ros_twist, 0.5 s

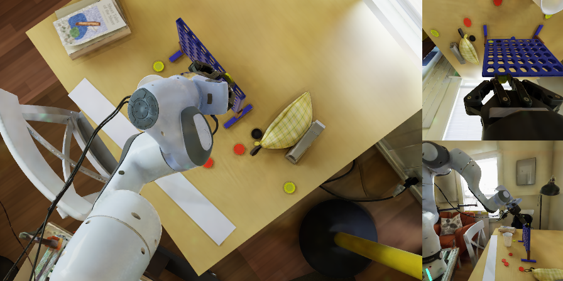R 644 29 257, 53 -22 -82, 37 93 0, 31. Camera 400 -70 1266, 10 6 -99, 49 -87 0

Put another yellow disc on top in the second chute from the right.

twist: {linear: {x: 0.000, y: 0.000, z: 0.000}, angular: {x: 0.00, y: 0.00, z: 0.00}}
gripper: {position: 0.018}
